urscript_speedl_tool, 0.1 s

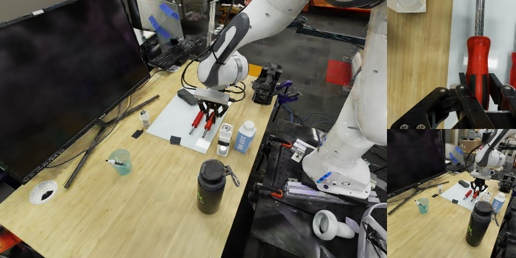R 80 669 655, -7 98 -21, -93 1 37, 31. Camera 717, 0 74 67, 100 0 0

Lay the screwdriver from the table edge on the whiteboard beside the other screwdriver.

speedl(in_tool([-0.012, -0.002, 0.030, 0.01, 0.04, 0.06]), a=5)
rq_move(254)
